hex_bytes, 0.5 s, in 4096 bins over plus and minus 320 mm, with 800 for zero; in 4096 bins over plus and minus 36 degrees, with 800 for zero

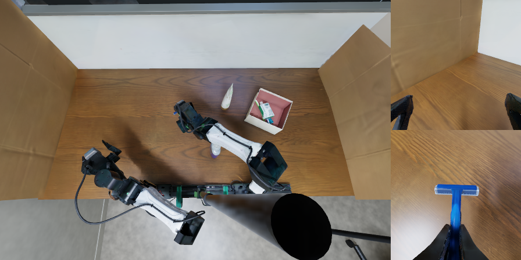R -59 757 325, -40 75 52, 79 0 61, 10. L -409 667 141, -71 9 70, 70 0 71, 92. Camera 903, 0 95 33, 100 0 0

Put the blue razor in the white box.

6BDB1164570680E8FEFFF800800800800800800000
